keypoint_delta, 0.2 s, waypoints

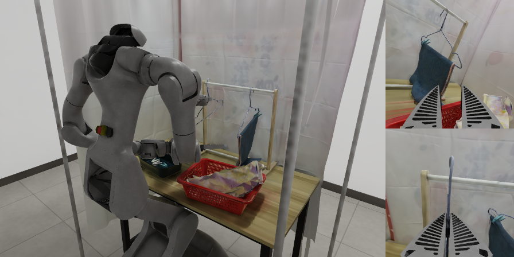R 96 364 1475, 50 21 84, 86 -8 -50, 5. L 122 523 1183, 93 13 34, 36 -37 -86, 48. Camera 734, 0 34 94, 100 0 0

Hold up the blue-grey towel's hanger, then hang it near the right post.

R513498524504499498496500502 L500500500502498496498502504
